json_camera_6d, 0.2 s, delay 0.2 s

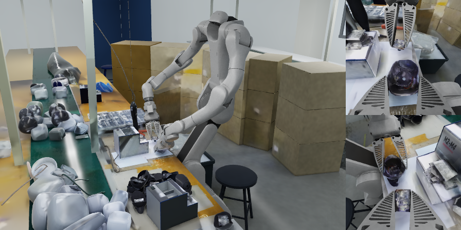R -119 146 2087, 17 96 -22, -99 16 -6, 38. L -70 216 2002, -18 38 91, 95 -16 25, 80. Camera 916, 0 -94 -34
{"right": {"position": [-0.119, 0.146, 2.087], "rotation": [0.020, -0.222, -0.975, -0.986, 0.157, -0.056], "gripper": 0.038}, "left": {"position": [-0.070, 0.216, 2.002], "rotation": [-0.237, -0.912, 0.334, 0.955, -0.155, 0.254], "gripper": 0.080}}

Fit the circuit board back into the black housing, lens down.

{"right": {"position": [-0.083, 0.133, 2.012], "rotation": [0.045, -0.064, -0.997, -0.988, 0.143, -0.054], "gripper": 0.034}, "left": {"position": [-0.069, 0.216, 2.002], "rotation": [-0.238, -0.912, 0.334, 0.955, -0.156, 0.253], "gripper": 0.074}}
